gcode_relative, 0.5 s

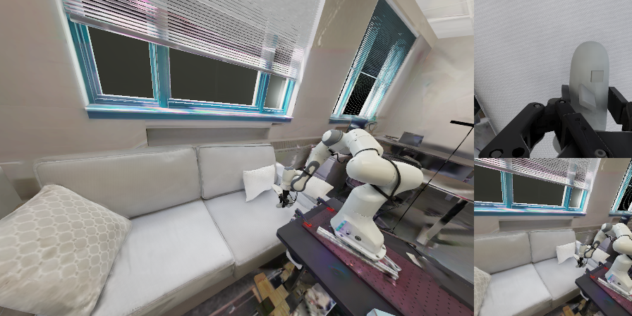R 444 -144 75, -13 -1 -99, 92 -36 -12, 46. Camera -106 819 946, 73 -53 -44, -53 -84 14

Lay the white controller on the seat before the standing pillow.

G91 G1 X-0.7 Y-1.5 Z-10.5 A-0.2 B0.0 C-0.1 S5.0
